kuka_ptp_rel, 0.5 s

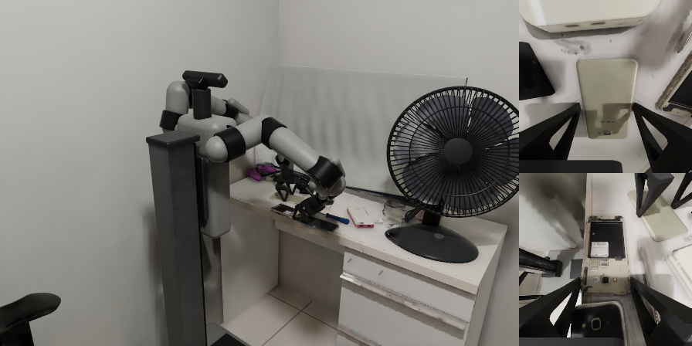R joints -12 75 -37 -117 17 2 -48, 357 -151 14, 3 70 -72, 100 -4 0, 78. L joints -72 -1 -96 -53 49 44 -33, 476 3 12, 2 -7 -100, -97 -24 0, 84. Camera -835 -954 715, 71 61 -34, 65 -76 0

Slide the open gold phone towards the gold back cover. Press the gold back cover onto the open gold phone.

R: GRIP(68.0)
L: PTP_REL {A1 -0.10, A2 0.01, A3 0.07, A4 0.01, A5 0.04, A6 0.01, A7 0.00}
L: GRIP(72.8)
